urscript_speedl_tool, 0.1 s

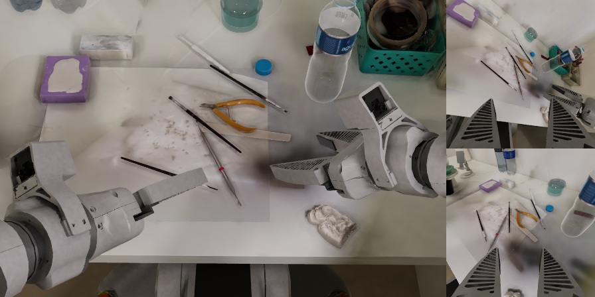R 115 718 456, -46 73 50, 77 5 64, 83. L -76 660 358, 46 67 59, 78 -62 10, 110. Camera 792, 0 84 55, 100 0 0

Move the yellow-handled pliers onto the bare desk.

speedl(in_tool([0.086, -0.036, 0.119, 0.19, -0.46, -0.07]), a=5) # right
rq_move(102) # right
speedl(in_tool([-0.034, 0.053, 0.086, 0.10, -0.34, 1.09]), a=5) # left
rq_move(36) # left
